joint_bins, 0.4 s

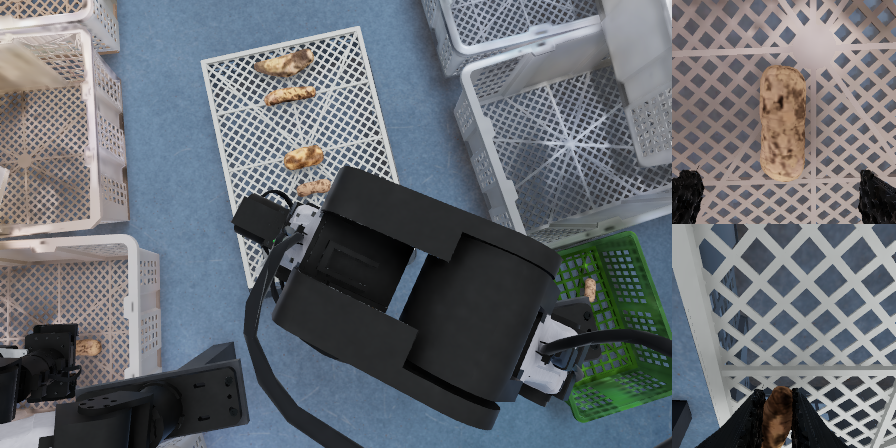R joints 55 127 51 -18 3 -37, 167 -15 168, 0 -11 -99, 100 3 0, 16. L joints 76 147 38 31 -2 -4, 60 487 79, 3 19 -98, 99 -15 0, 77. Camera 143 -17 862, 9 -2 -100, -17 -98 1

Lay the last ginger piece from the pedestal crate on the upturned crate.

128 128 128 128 128 128 95 128 151 150 132 128 128 210
